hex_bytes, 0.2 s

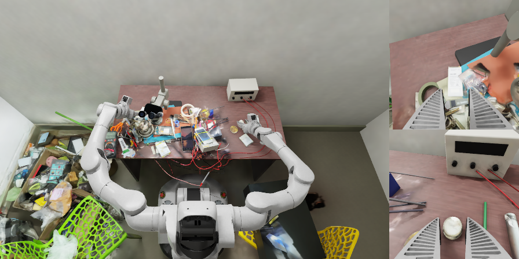R 362 1354 801, -19 71 68, 96 0 26, 51. L -362 1273 817, 19 84 51, 93 0 -36, 49. Camera 1388, 2 88 48, 100 -2 0

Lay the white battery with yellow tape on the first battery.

7FD7E680E80880780191780080080080080080097F
